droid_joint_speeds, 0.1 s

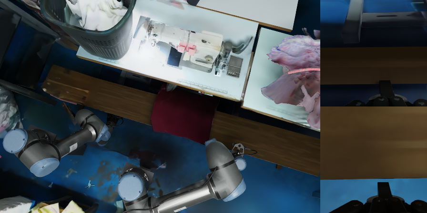R joints -136 -167 -92 1 99 -51, 374 -820 410, 26 -5 -97, 7 -100 7, 0. L joints -111 -232 -46 61 112 -16, 414 88 138, 82 7 -56, 9 -100 0, 0. Camera 170 -370 2155, 19 7 -98, 36 -93 0

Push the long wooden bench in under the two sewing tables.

[0.00, -0.01, 0.01, 0.00, 0.00, 0.00, 1.00, -0.03, -0.02, 0.05, -0.04, 0.03, -0.02, 1.00]
